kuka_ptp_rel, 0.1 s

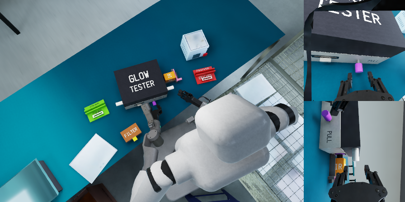R joints -9 43 -57 -93 -56 18 -40, 330 -84 112, 85 53 -3, 4 -1 100, 41. L joints 24 29 31 -114 -47 14 24, 328 85 57, 73 -34 -60, -12 -92 37, 39. Camera 64 237 1263, 24 -12 -96, -43 -90 1

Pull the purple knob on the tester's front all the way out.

R: GRIP(42.4)
L: PTP_REL {A1 0.00, A2 -0.05, A3 0.04, A4 0.04, A5 0.04, A6 -0.01, A7 0.03}
L: GRIP(40.1)
